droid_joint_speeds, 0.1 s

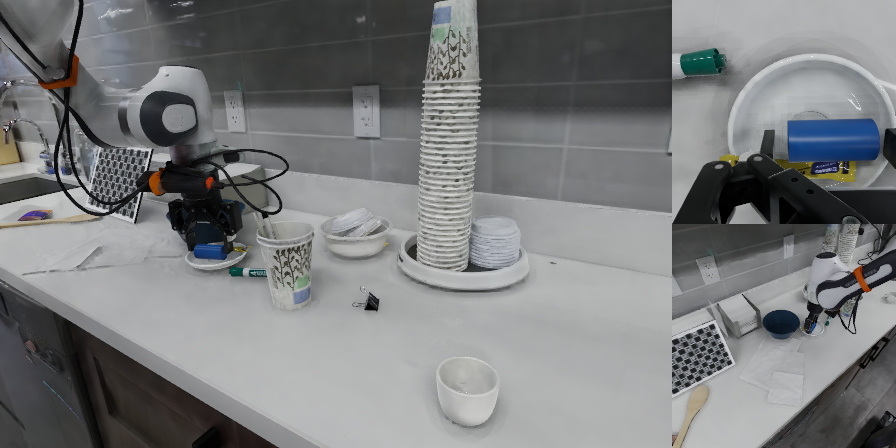R joints 13 28 -1 -108 -1 137 -8, 622 132 26, 0 0 -100, -37 93 0, 80. Camera 138 -575 349, 74 59 -33, 60 -79 -5

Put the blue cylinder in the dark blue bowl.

[0.00, 0.00, 0.00, 0.00, 0.00, 0.00, 0.00, 0.09]
